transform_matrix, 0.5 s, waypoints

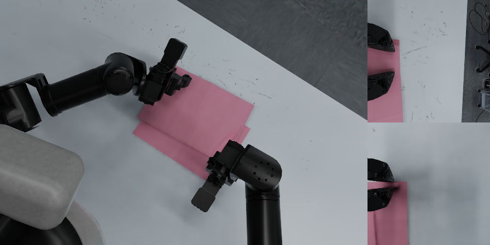R 370 -226 14, -1 1 -100, -3 100 1, 8. L 571 55 13, 58 4 -82, 6 -100 -1, 36. Camera 170 -241 1215, 22 16 -96, 58 -82 0
right matrix: -1.000 -0.030 -0.007 0.370 -0.030 1.000 0.008 -0.226 0.007 0.008 -1.000 0.014; gripper: 0.008
left matrix: 0.814 0.056 0.578 0.571 0.042 -0.998 0.037 0.055 0.579 -0.006 -0.815 0.013; gripper: 0.036

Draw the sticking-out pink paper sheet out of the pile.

right matrix: -0.999 -0.031 -0.007 0.371 -0.031 1.000 0.002 -0.228 0.007 0.003 -1.000 0.014; gripper: 0.000
left matrix: 0.814 0.056 0.578 0.572 0.042 -0.998 0.037 0.055 0.579 -0.006 -0.815 0.013; gripper: 0.035
